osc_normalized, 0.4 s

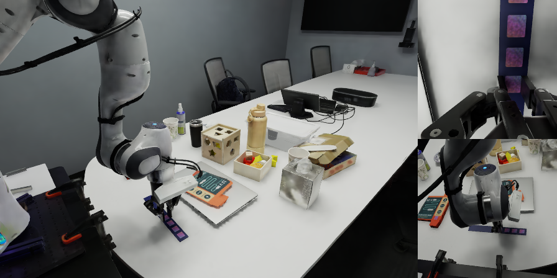R 417 -59 15, 0 0 -100, -100 3 0, 24. Camera 123 -661 629, 57 69 -44, 77 -64 -2

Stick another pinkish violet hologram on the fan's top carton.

[0.071, 0.044, 0.194, -0.001, -0.005, 0.030, 1.00]
